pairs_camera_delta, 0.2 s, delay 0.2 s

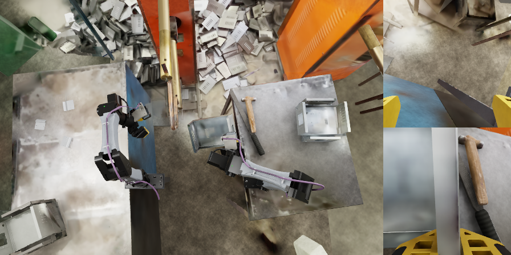R 205 71 1123, 23 -54 81, 93 -13 -35, 11. L -235 -8 1152, 57 22 79, 42 75 -51, 80. Camera 1257, -5 -21 -98

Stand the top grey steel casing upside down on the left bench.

R: position x=-70 y=+3 z=+19 rotation rx=+12.0 ry=-2.3 rz=-10.3 grip=-11 | L: position x=+23 y=+23 z=+8 rotation rx=-5.6 ry=+7.7 rz=+6.9 grip=+1
